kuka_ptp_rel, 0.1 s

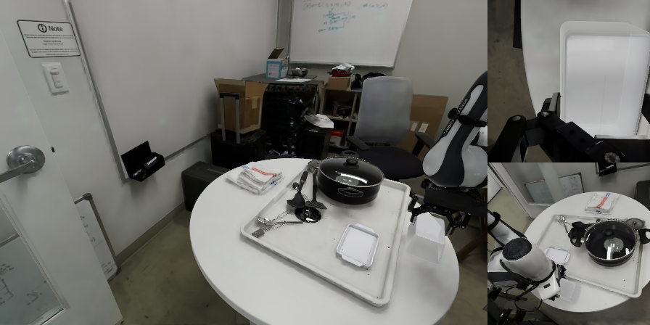R joints -20 44 0 -137 37 181 25, 387 -196 65, 0 0 -100, 99 16 0, 82. Camera 411 603 593, 62 -63 -46, -72 -70 -1

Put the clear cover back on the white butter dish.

PTP_REL {A1 0.14, A2 -0.01, A3 -0.11, A4 0.06, A5 0.04, A6 -0.11, A7 0.03}
